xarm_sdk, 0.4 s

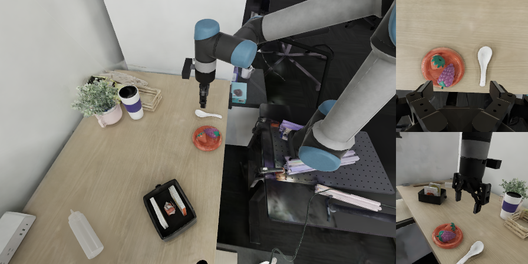R 471 -83 192, 0 0 -100, 0 -100 0, 85. Camera 427 506 766, 7 -58 -81, -99 -12 0
arm.set_servo_cartesian([471.2, -83.2, 192.1, -179.7, 0.3, -0.1])
arm.set_gripper_position(849)

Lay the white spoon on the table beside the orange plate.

arm.set_servo_cartesian([454.7, -60.1, 230.1, -179.7, 0.2, -0.1])
arm.set_gripper_position(850)
